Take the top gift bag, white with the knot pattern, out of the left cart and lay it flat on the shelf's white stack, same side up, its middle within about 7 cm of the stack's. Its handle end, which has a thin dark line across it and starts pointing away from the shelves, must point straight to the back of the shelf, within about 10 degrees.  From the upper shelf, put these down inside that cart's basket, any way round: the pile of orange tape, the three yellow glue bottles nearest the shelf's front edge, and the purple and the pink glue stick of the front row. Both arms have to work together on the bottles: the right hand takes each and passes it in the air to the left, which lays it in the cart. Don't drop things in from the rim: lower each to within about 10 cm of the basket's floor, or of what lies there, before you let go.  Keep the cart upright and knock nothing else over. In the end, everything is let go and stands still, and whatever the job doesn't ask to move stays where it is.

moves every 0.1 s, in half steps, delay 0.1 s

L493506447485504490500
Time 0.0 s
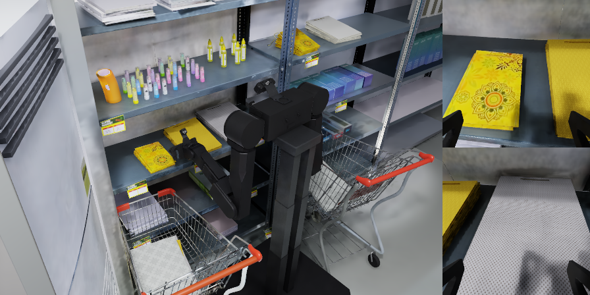C534 R530774723440538571577501564099e614785641 L445772652442534574578500562099e509784554

L484506395473506480500
L466494354466504485500
L472492356469506484500
L477500366469506484500
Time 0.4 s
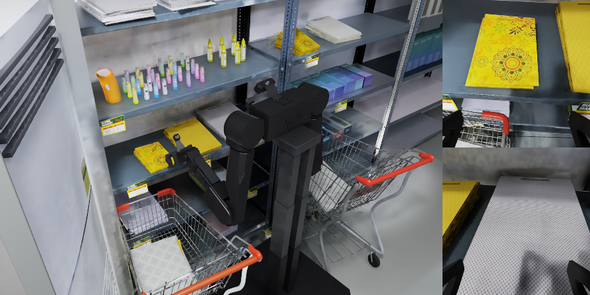C534 R530774723440538571577501564099e614785641 L443776633454558567582498558099e503780540

L477510363466506485500
L477522366467506483500
L475528364466506485500
L477542366464506483500
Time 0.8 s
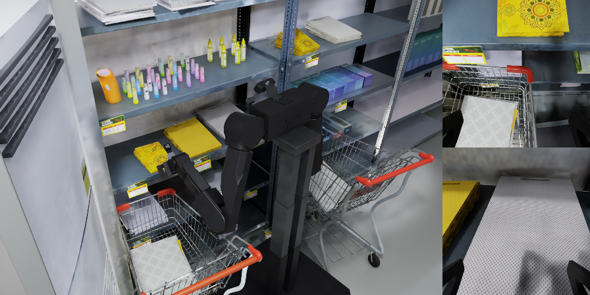C534 R530774723440538571577501564099e614785641 L439779608467577555585499553099e496768520

L472556362463504482500e471398397
L474560360466504479500e469390406
L475560356461506481500
L478536411478498489500
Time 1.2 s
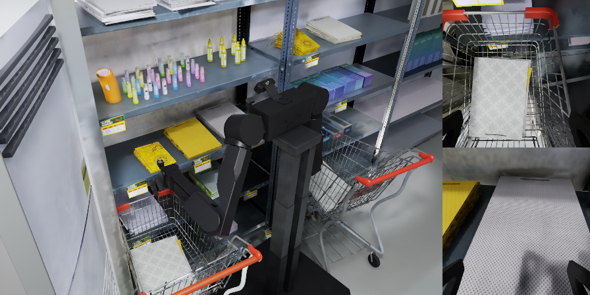C534 R530774723440538571577501564099e614785641 L436788583481591536588500547099e491750502

L488516464492496494500
Le495492496
hold
hold
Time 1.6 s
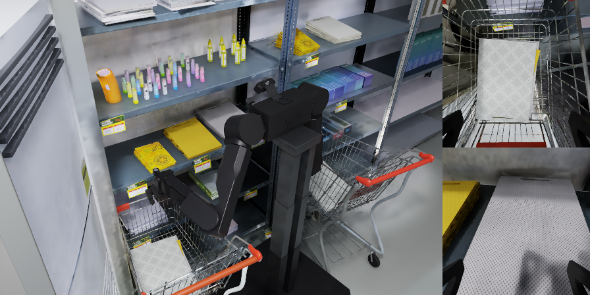C534 R530774723440538571577501564099e614785641 L434791576483594530588500547099e490745499

L501502496
L501504496
L503504497
hold
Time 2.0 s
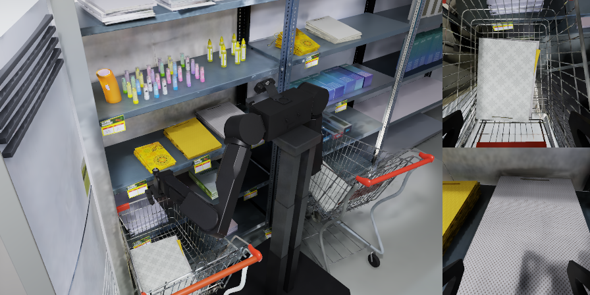C534 R530774723440538571577501564099e614785641 L434792575484594530588500548099e490744498

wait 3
L513548482494502498500
L527596462488502495500
L539634441481500489500
L548642443482500485500
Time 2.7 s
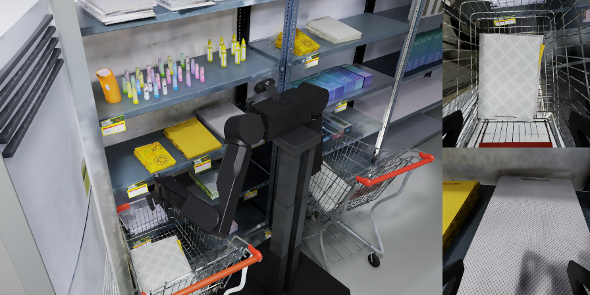C534 R530774723440538571577501564099e614785641 L436802571484595526589502546099e491745498

L543644442481502489500
L543652439479502490500
L545652446478500492500
L539642457480498496500
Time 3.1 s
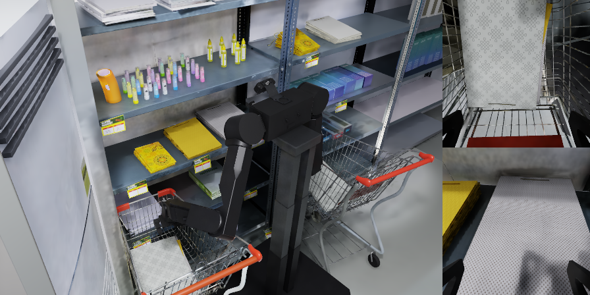C534 R530774723440538571577501564099e614785641 L444829559490599513590504543099e495749499

L526620485486498507500
L519610490486500514500
L525618498484500516500
L524626502483500520500
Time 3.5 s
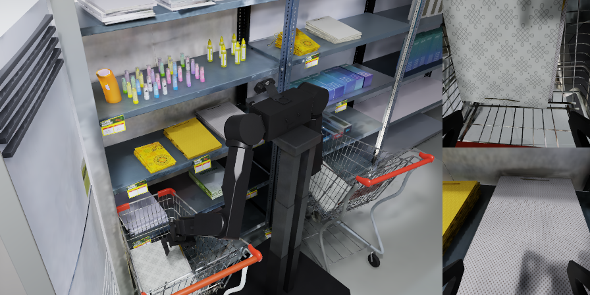C534 R530774723440538571577501564099e614785641 L449853551482598500590516541099e498757506

L521610512490498512500
L517590514
L495546509
L487514510
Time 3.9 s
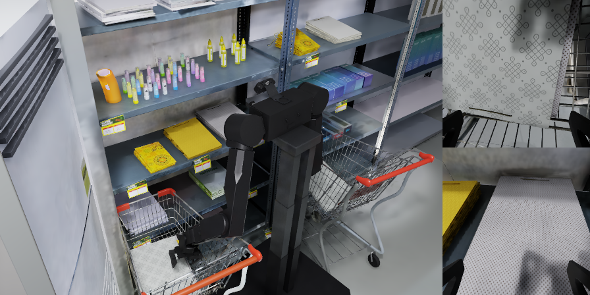C534 R530774723440538571577501564099e614785641 L454872551476597494588524541099e501767516

L487500515
L489498517
L487498518
L487498518
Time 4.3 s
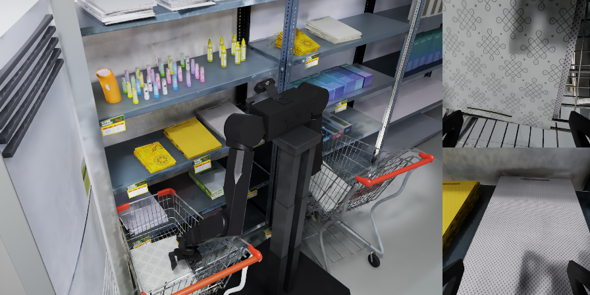C534 R530774723440538571577501564099e614785641 L453873550476597493588525541099e500767517

L490498518
L494498510
L499500504
hold
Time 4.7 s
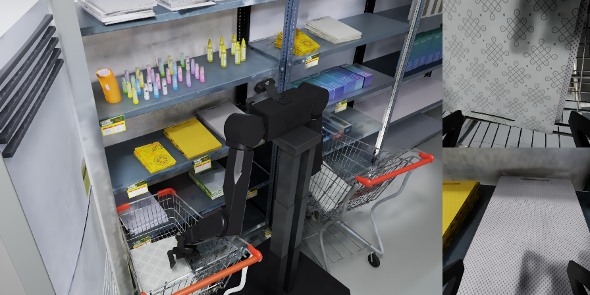C534 R530774723440538571577501564099e614785641 L452873552475597494588525541099e499768519

hold
L503530505
L508558509
L516564506
L524566499497498495500
L520568488
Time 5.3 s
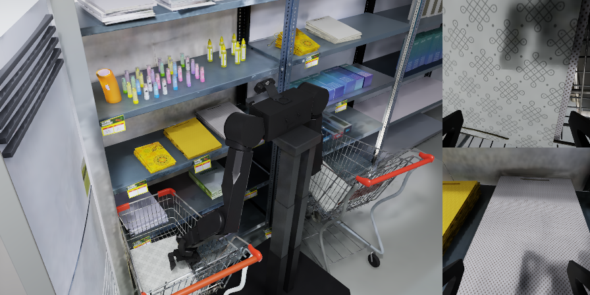C534 R530774723440538571577501564099e614785641 L451881555473596496588526540099e497772526

L515548489495496496500
L513540490495496496500
L509540489
L509532489
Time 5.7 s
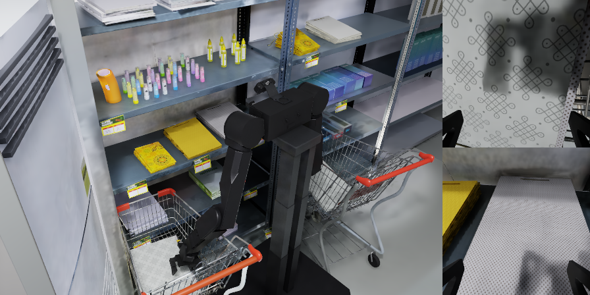C534 R530774723440538571577501564099e614785641 L452890554473596495588526540099e493775534

L502518488
L491508482
L484504479
L486500488
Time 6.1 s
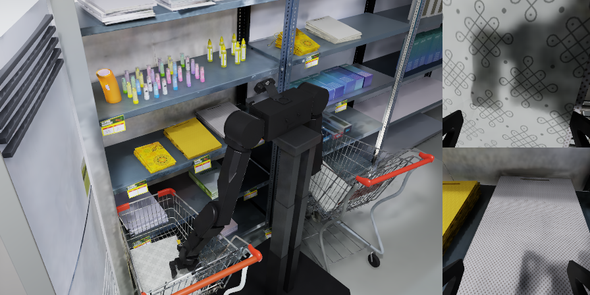C534 R530774723440538571577501564099e614785641 L452894553475597494588526541099e490776540

L482498485
L483498483
L481498482
L477496484
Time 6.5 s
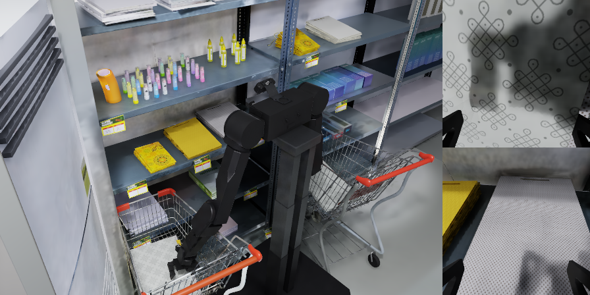C534 R530774723440538571577501564099e614785641 L450894553475597494588525541099e488776542

L479498482
L477496481
L479494482
L479492482
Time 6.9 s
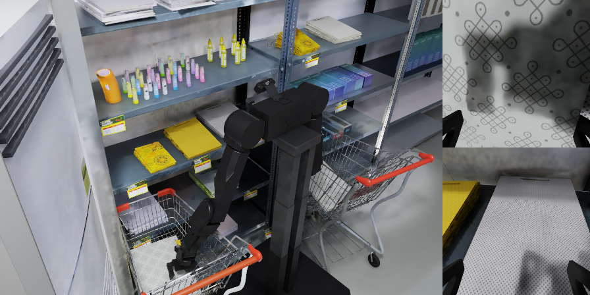C534 R530774723440538571577501564099e614785641 L449895553477597495588523541099e486776544

L479492482
L479492482
L481492482
L480492483
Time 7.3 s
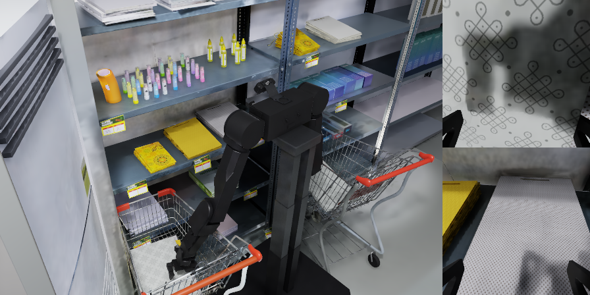C534 R530774723440538571577501564099e614785641 L449895552477597495588523541099e486775543

L480492483
L480492483
L480492483
L480492483
L480492483
L482492485
L482492485
L482492485
L480476483
L480460483
L476440482504502508500
L474428481502500510500
L470416480497500519500
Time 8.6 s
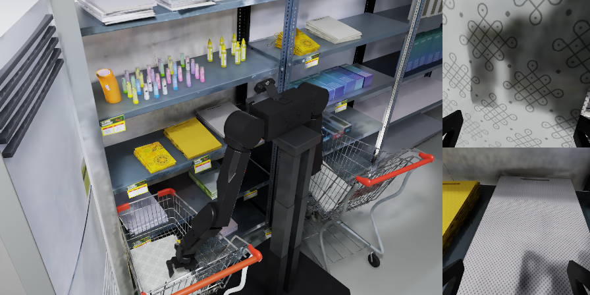C534 R530774723440538571577501564099e614785641 L449889552477597493589524540099e490774535

L467410477492500528500
L464408478490498534500
L460410477489500535500
L452412476490498534500
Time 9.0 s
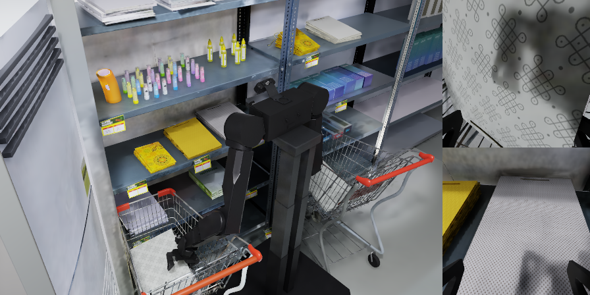C534 R530774723440538571577501564099e614785641 L446875549461591486583541538100e498770522

L474424491492500528500
L485450496496502520500
L485466490497502513500
L495482488498500506460
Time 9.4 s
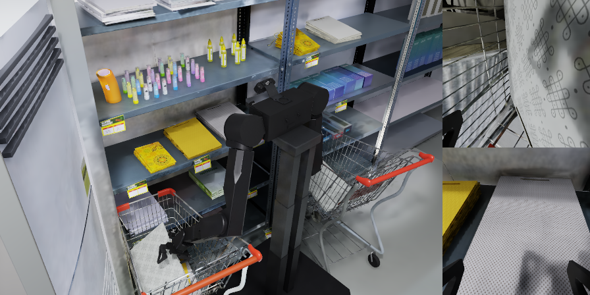C534 R530774723440538571577501564099e614785641 L436861545444580479572560535100e500767516

L504492493502500501460
L517500496501500498460
L521504497500500497460
L521504497501500496460
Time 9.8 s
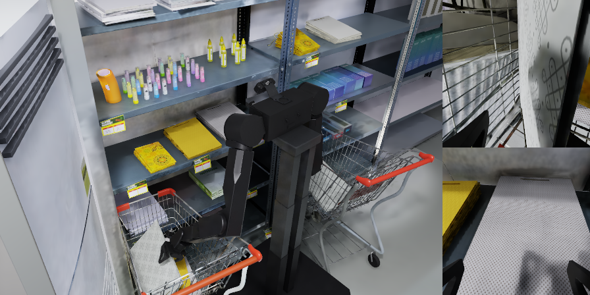C534 R530774723440538571577501564099e614785641 L433859544441578478570562534042e499766516

L523504498501500496466
L517504499501500498485
L508504499501498498493
L508504499500498497494
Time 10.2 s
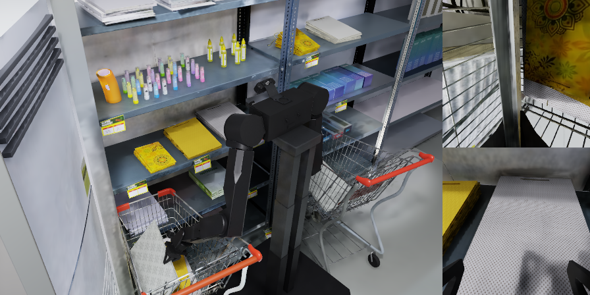C534 R530774723440538571577501564099e614785641 L435859544442578479571562534007e500766515

L506502500501500498494
L504502498
L504502498
L503502497
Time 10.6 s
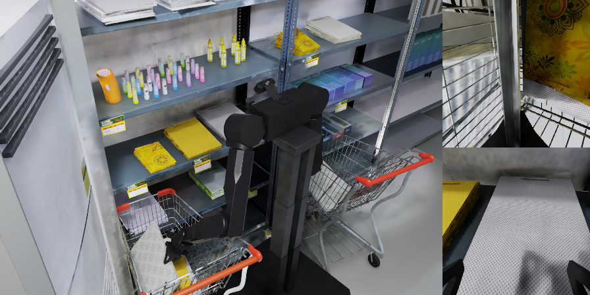C534 R530774723440538571577501564099e614785641 L435859544442578479571562534007e500766515

hold
hold
L522460505
L539416512497502500494
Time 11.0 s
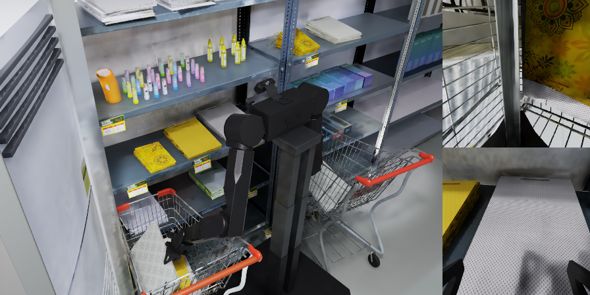C534 R530774723440538571577501564099e614785641 L436858544443579478571562535007e501765513

L548386527502508504494
L529372540506510508494
L520362545508512512494
L523360538507514516494
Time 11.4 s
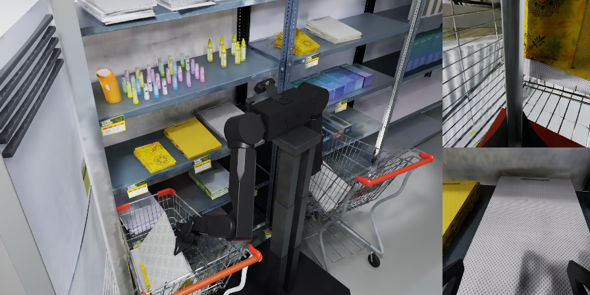C534 R530774723440538571577501564099e614785641 L448841544445580476573560533006e508756502

L532362527509516518494
L534364521510520519494
R511498491512492495461 L531358513509524523494
R521494481526486488461 L529358509511526525494
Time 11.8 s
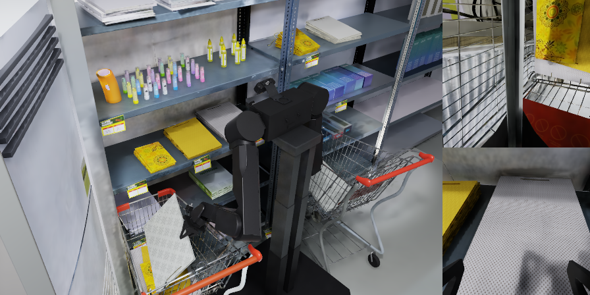C534 R530773723439536571576500565092e616784641 L456817546435574484569567527006e513743491

R536500476531484482474 L529362512512528526494
R534502471528482482495 L525364513512530529494
R529496472530482483500 L516376531512532529494
R529492472531482484500 L508388540508532528494
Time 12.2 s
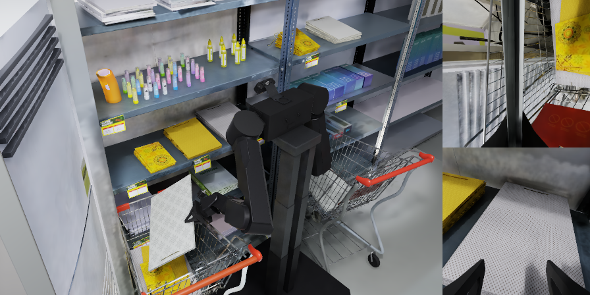C534 R534772720435528571568479570059e627781641 L462792546422562502561577519006e518724482

R529498472530482483500 L490400568508536531494
R529500472528484482500 L482406581507540532494
R525498474527484483500 L468418604507544532494
R522496471528482485500 L462424617506546534494
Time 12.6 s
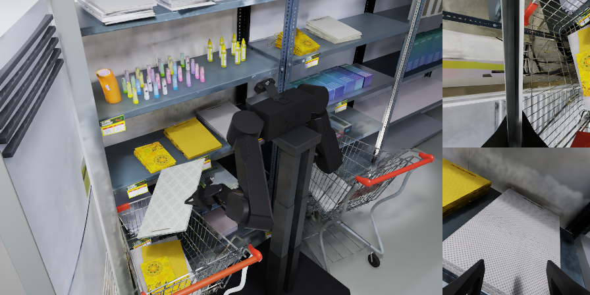C534 R539771715430520568557457570059e639776642 L461775557415546524549587508006e516717480

R522498474530482483500 L454434629509546533494
R522500474530484483500 L455440635511544530494
R519502474530484483500 L465452635508544528494
R516502474528484485500 L474460637508544525494
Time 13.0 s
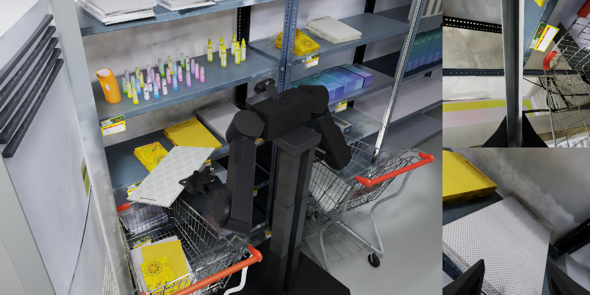C534 R543770711424513564543437564059e648771644 L454765579419530550533594497006e500722484

R516502477531484484500 L480470639509544523494
R518504479531484484500 L484480641508544522494
R516508477530484483500 L491492641506544518494
R517512480531484482500 L496494645507544516494
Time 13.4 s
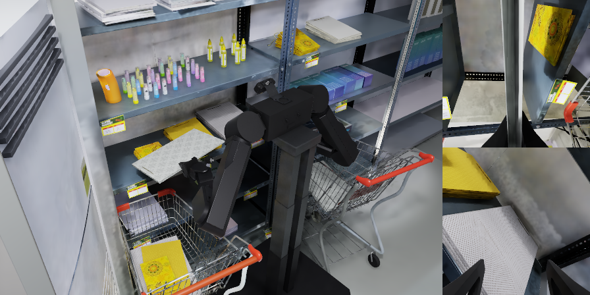C534 R545769707418505557530419551059e655766645 L453761606436519575520598493006e483734496

R513512482531484484500 L503500649508544515494
R513516485531486484500 L507506650510542513494
R514520486528488482500 L512514648509540508494
R514520486528488482500 L513516647508538506494
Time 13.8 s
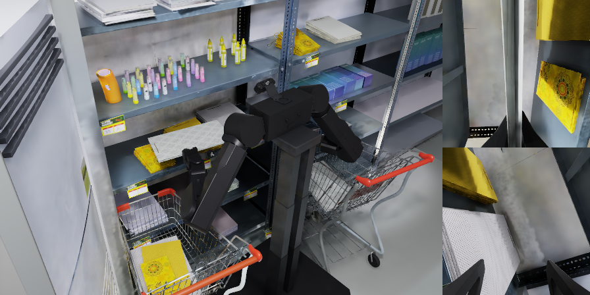C534 R547768704413499549518407531059e659761647 L457762635464511593511599492006e471748514

R514516486530486483500 L510514644506538508494
R514520486528486485500 L510514647506538508494
R514522486530488483500 L508516645506538508494
R514522486528488482500 L507518647506538508494
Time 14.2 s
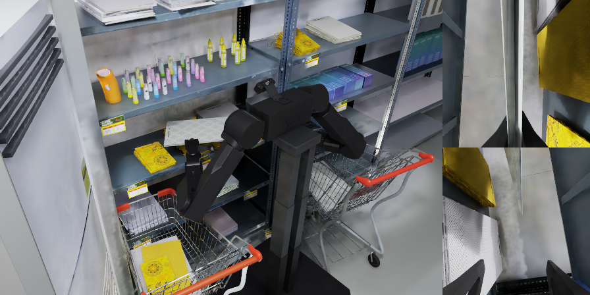C534 R548768701409497541508401509059e662758649 L463766662494506600506600495006e464759537

R511518491515492489500 L507520647505536509494
R508514496504498493500 L506520649505536507494
R504512498 L507520650505538507494
R504510495 L503524652504536508494
